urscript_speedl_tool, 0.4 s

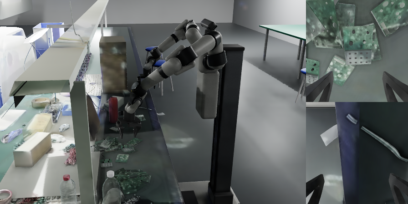R -37 686 2174, 1 100 -2, -99 1 -11, 89. L -127 735 1515, -8 100 -2, 91 8 41, 69. Camera 828, 0 34 94, 100 0 0

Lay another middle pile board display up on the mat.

speedl(in_tool([0.000, 0.000, 0.000, 0.00, 0.00, 0.00]), a=5) # right
rq_move(2) # right
speedl(in_tool([-0.008, 0.003, 0.028, 0.00, 0.00, -0.02]), a=5) # left
rq_move(61) # left
